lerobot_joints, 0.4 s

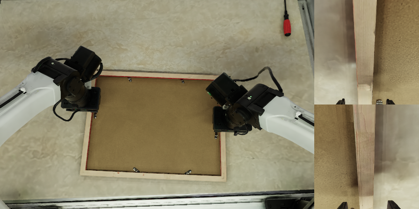R joints 38 106 69 -53 1 43, 257 -199 37, 0 -1 -100, -8 -100 1, 44. L joints -29 117 85 -58 -1 -25, 331 216 38, -1 2 -100, -8 -100 -2, 42. Camera 141 9 758, 25 -1 -97, -4 -100 0
{"right_j1.pos": 38.4, "right_j2.pos": 106.4, "right_j3.pos": 69.4, "right_j4.pos": -53.0, "right_j5.pos": 0.6, "right_j6.pos": 42.8, "right_grip.pos": 47, "left_j1.pos": -29.1, "left_j2.pos": 117.4, "left_j3.pos": 85.3, "left_j4.pos": -58.4, "left_j5.pos": -0.9, "left_j6.pos": -25.0, "left_grip.pos": 45}

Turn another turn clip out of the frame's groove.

{"right_j1.pos": 38.2, "right_j2.pos": 104.5, "right_j3.pos": 70.3, "right_j4.pos": -55.7, "right_j5.pos": 0.5, "right_j6.pos": 41.2, "right_grip.pos": 47, "left_j1.pos": -29.3, "left_j2.pos": 116.1, "left_j3.pos": 86.4, "left_j4.pos": -61.1, "left_j5.pos": -0.5, "left_j6.pos": -25.2, "left_grip.pos": 46}
